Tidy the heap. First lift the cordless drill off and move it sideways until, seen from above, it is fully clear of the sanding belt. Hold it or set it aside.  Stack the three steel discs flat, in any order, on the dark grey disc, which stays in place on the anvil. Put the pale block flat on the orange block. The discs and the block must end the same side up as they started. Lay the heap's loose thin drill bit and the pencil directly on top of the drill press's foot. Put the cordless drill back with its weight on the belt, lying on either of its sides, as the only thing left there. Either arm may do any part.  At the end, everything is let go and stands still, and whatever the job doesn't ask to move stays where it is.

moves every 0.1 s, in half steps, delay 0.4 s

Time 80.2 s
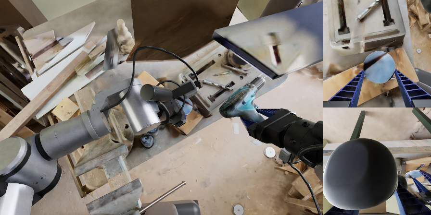C574 R567659291474584547412500452057e617591195 L516676301548584525547500412069e430609250

L508488504
L508488504
L508490504
L502494503
hold
hold
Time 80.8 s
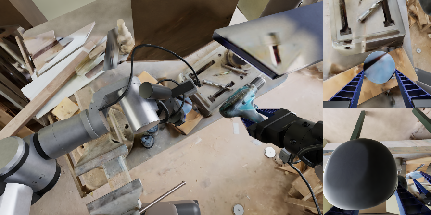C574 R567659291474584547412500452057e617591195 L516675302548584525546500411069e430609250

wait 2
L493494500499498498490e490502497
L466482500495494493490e464504491
L427466498490490490490e430508481
L392448496489486488490e402508467
L367432489491484487490e385506452
L346422480496486491490e376498436
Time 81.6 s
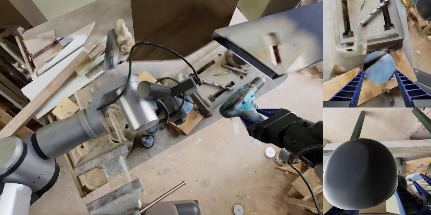C574 R567659291474584547412500452057e617591195 L516672302550583525547498412069e427609249

L335420465502488499490e379486424
L339424450505492507490e389474417
L355436439507498513490e407466419
L380450438507500517490e428464426
L413466447504502517490e450468444
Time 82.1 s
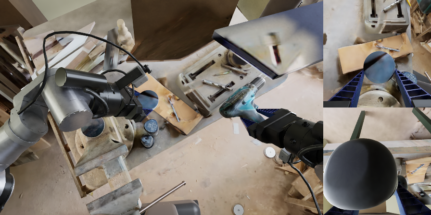C574 R567659291474584547412500452057e617591195 L483656299554580526557488419069e401608238

L450482464504502512490e472478468
L481494484e491492487
L495502493
L497502500
hold
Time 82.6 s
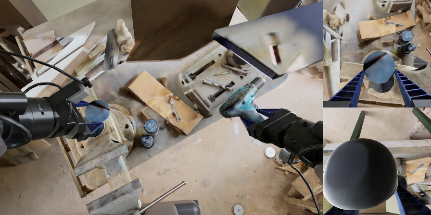C574 R567659291474584547412500452057e617591195 L452642286544584532559499419069e381601221

hold
L493512493498504501490
L488520487497508500490
L487522485499506498490
L488522487500506500490
L488522484500508500490
L487522485499508498490
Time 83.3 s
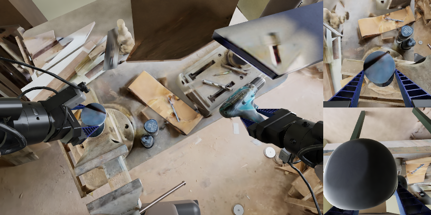C574 R567659291474584547412500452057e617591195 L450643284543585531557501418069e380600219

L491514491
L494518495
L497524495500502500490
L497524495
L500518497
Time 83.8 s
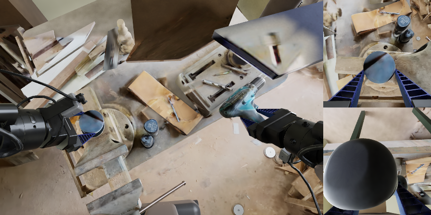C574 R567659291474584547412500452057e617591195 L447648280546585527551500414069e378602214

L502510499
L502506499
L502504499500500500514
L502502499500500500512
L500502497499500498510
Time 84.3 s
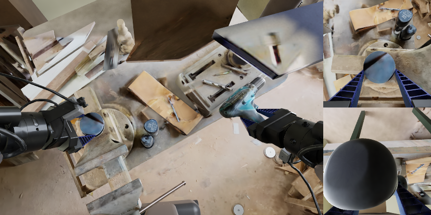C574 R567659291474584547412500452057e617591195 L446652280546585527550500414069e377603212

L500504497
hold
hold
L500490500498498501500
L500478500
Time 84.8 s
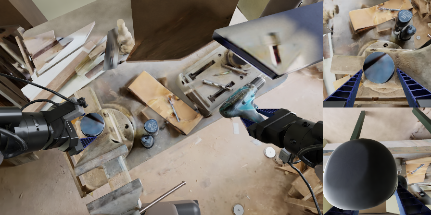C574 R567659291474584547412500452057e617591195 L446652280546584527550500414080e377603212

L501472502501498502500
L503472505498488504460
L508472504495482506460
L508480504499488506474
L511482505497484507493
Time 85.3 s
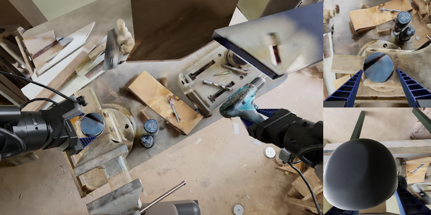C574 R567659291474584547412500452057e617591195 L446650280546585527552499414080e378602213

L512482506493476507500
L516476508494476509500
L513478508494474509500
L512482506496482508500
L508488504496488505500
